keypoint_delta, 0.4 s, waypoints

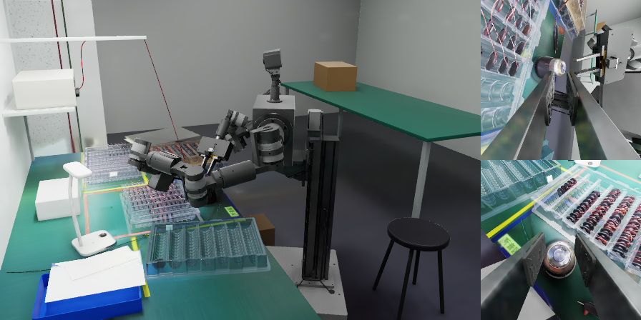R -160 715 1810, -34 73 -59, -87 -1 50, 33. L -256 692 1688, 44 48 76, 39 -86 32, 12. Base. Camera 865, 0 34 94, 100 0 0

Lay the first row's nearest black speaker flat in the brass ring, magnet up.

R502479500496499501504499496 L500500500499503499502495502 B500500500
